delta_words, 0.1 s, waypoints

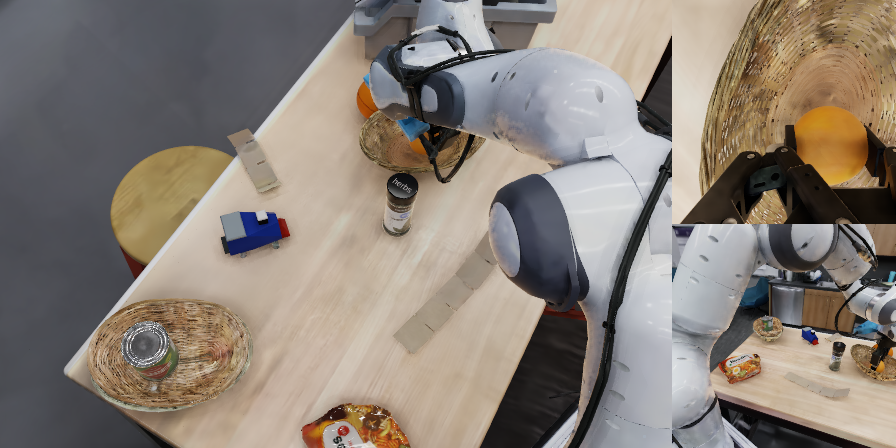R 156 961 731, 0 100 0, -50 -1 87, 51. Camera 997, 0 87 50, 100 0 0

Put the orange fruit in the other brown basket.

R right 0 tipaway 0 open 24
